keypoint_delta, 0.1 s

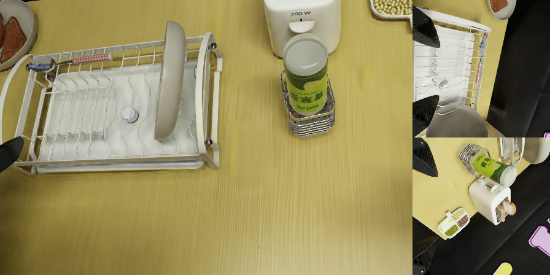R 213 479 196, -27 46 84, 69 -52 51, 92. L -480 515 241, 27 56 78, 95 -27 -14, 76. Camera 718, -24 90 37, 97 26 0

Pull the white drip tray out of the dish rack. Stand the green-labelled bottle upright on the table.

R490511501511507501486482503 L503511493485499509502505492
